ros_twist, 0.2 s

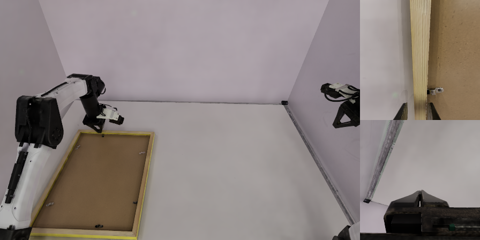R 327 -470 257, 28 17 -95, -50 87 1, 0. L 521 347 37, 9 -1 -100, -100 3 -9, 24. Camera -168 3 688, 76 0 -65, 1 -100 1

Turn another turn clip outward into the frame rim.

right_twist: {linear: {x: 0.000, y: 0.000, z: 0.000}, angular: {x: 0.00, y: 0.00, z: 0.00}}
right_gripper: {position: 0.000}
left_twist: {linear: {x: -0.057, y: -0.102, z: 0.040}, angular: {x: -0.04, y: 0.04, z: 0.28}}
left_gripper: {position: 0.025}
